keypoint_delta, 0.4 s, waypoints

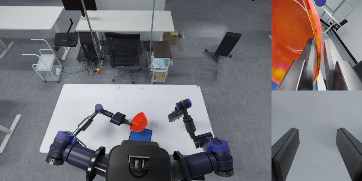R 369 1270 548, 18 98 9, 88 -20 42, 40. L -48 1220 483, 92 8 -39, -26 -62 -74, 9. Camera 1397, 0 82 57, 100 1 0

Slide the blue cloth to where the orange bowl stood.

R500500500504499502496501498 L555516468482455479477456445
